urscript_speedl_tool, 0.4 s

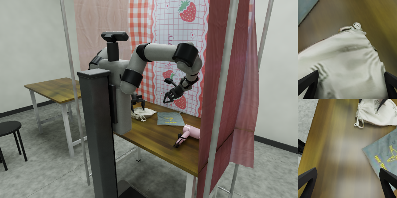R 125 403 1091, -57 72 38, 56 0 83, 90. L -84 592 1349, 27 78 -56, -90 1 -43, 89. Camera 651, 0 34 94, 100 0 0

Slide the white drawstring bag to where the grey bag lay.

speedl(in_tool([0.000, 0.000, 0.000, 0.00, 0.00, 0.00]), a=5) # right
rq_move(1) # right
speedl(in_tool([-0.050, -0.039, -0.040, 0.04, 0.00, -0.05]), a=5) # left
rq_move(0) # left
